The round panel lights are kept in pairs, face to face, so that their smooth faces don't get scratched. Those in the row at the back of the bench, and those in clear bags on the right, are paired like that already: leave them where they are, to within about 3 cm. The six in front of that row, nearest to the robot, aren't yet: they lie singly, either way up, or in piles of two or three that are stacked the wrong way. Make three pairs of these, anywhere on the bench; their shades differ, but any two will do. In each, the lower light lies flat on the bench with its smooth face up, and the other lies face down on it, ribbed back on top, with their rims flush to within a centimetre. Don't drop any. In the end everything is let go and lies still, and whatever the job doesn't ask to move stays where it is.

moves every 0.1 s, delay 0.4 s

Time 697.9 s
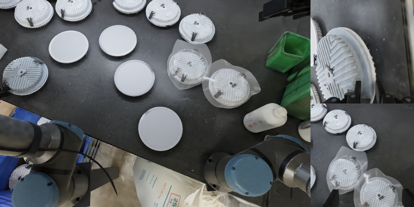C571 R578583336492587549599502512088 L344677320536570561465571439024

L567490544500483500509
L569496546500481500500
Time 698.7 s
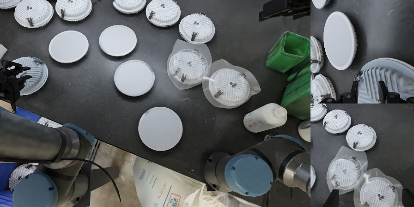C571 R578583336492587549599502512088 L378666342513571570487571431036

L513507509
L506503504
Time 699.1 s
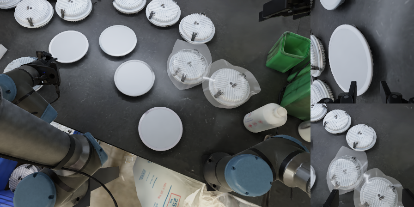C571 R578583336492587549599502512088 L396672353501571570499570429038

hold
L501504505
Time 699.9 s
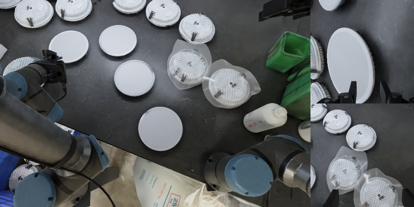C571 R578583336492587549599502512088 L398675357500571571500571429038

L501508507
L500502502500500500462
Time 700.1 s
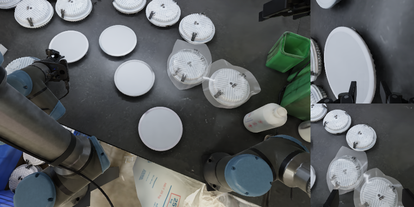C571 R578583336492587549599502512088 L398679361500571571500571429038

L500501502500500500462
L500500500500500500464
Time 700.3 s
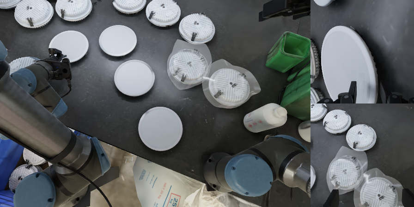C571 R578583336492587549599502512088 L398683365500571571500571429038

L500500500500500500478
L501500500500500500478
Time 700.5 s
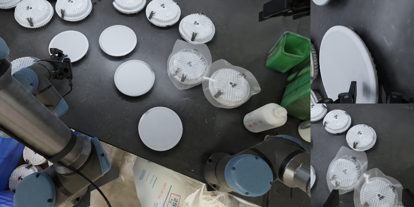C571 R578583336492587549599502512088 L398684365500571571500571429036

L501500500500500500478
hold
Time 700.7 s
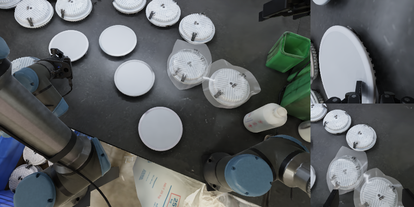C571 R578583336492587549599502512088 L398684365500571571500571429022

hold
hold
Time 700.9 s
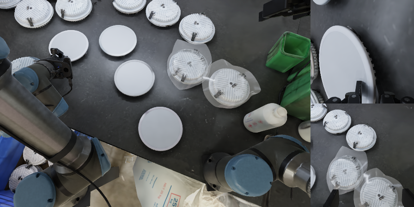C571 R578583336492587549599502512088 L398684365500571571500571429022

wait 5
L500495501
L500489501502500500490
L500473506504500500490
L499462511506500500490
L499453519507500500481
L500454524507500500484
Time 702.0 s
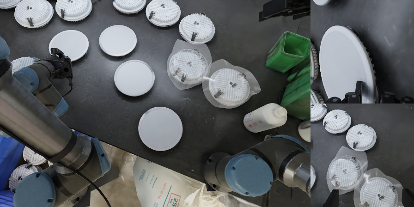C571 R578583336492587549599502512088 L398682365500571571500571429021

L500456523506500500486
L500460520505500500488
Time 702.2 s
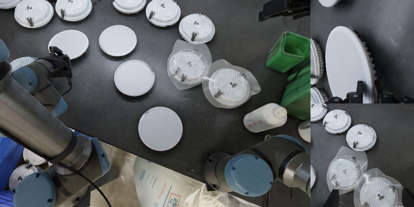C571 R578583336492587549599502512088 L398676367500568573500573432016

L504466513503496493490
L510470509501493487492
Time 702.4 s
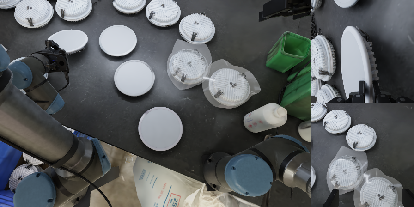C571 R578583336492587549599502512088 L398668371500565576500576435012

L522475506499484471492
L530477506499478460492
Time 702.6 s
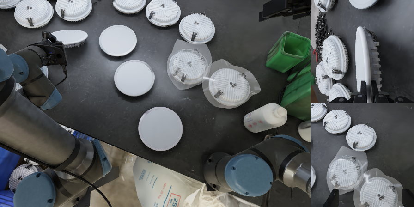C571 R578583336492587549599502512088 L398661374500563578500578437008

L537480507497472450492
L538480508496471449492
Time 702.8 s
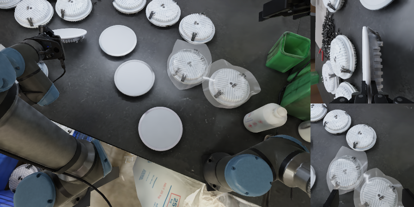C571 R578583336492587549599502512088 L400656376501562579509578438008

L540481509493471449492
L540482508492471449492
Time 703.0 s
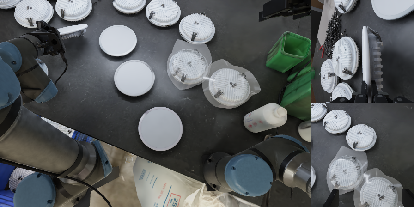C571 R578583336492587549599502512088 L405652377506562578534573440008

L540485508490471449492
L539488508488471449492
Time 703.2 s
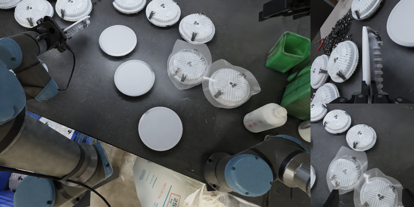C571 R578583336492587549599502512087 L412648378511561578565555448008

L539496508486472450492
L539501508485472450492
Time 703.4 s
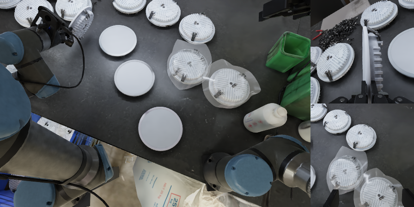C571 R578583336492587549599502512088 L419646380516561578587528460008

L540507508483472450492
L540507508481472450492
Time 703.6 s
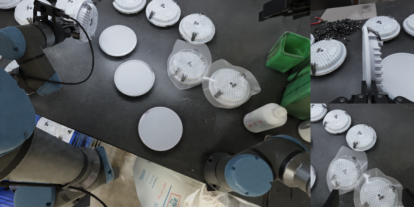C571 R578583336492587549599502512087 L424644381520560577596503472008

L539508508480473453492
L537508507479474455492
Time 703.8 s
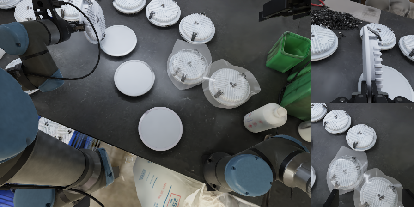C571 R578583336492587549599502512087 L433644382527560576593463496008

L528506506484481466492
L519503504489487476492
